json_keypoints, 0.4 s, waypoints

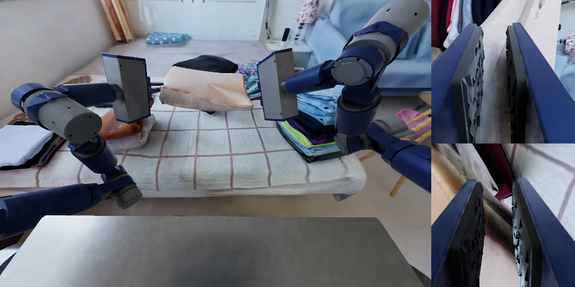R 555 -134 279, 77 19 -61, -56 -25 -79, 11. L 574 183 298, 88 -29 -37, 36 -11 93, 9. Base. Camera 116 0 539, 65 -1 -76, 0 -100 2
{"right": {"points": [461.9, -157.0, 351.4, 563.3, -130.6, 291.0, 545.7, -138.3, 266.2]}, "left": {"points": [468.8, 217.7, 342.5, 579.6, 180.9, 311.3, 569.2, 184.2, 284.2]}, "base": [0.0, 0.0, 0.000]}

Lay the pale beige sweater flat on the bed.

{"right": {"points": [457.6, -158.2, 332.0, 558.2, -130.9, 270.6, 540.8, -138.0, 246.6]}, "left": {"points": [464.7, 218.4, 324.0, 574.7, 180.5, 291.2, 564.2, 184.6, 264.3]}, "base": [0.3, 0.3, 0.000]}
